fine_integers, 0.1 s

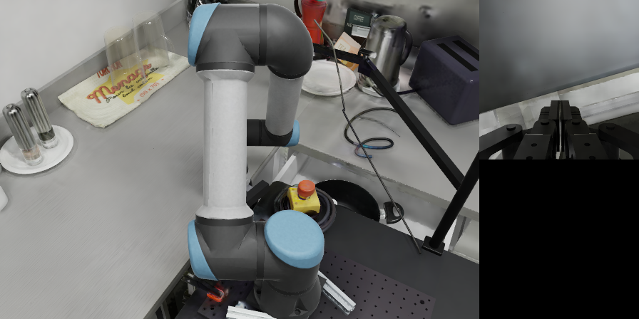R 214 226 -48, 5 -19 -98, -96 27 -10, 1. Camera -472 -156 981, 61 36 -71, 51 -86 0
21425,22566,-4848,18306,-24430,2740,121

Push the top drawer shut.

28911,22411,-4780,20947,-23309,5095,24
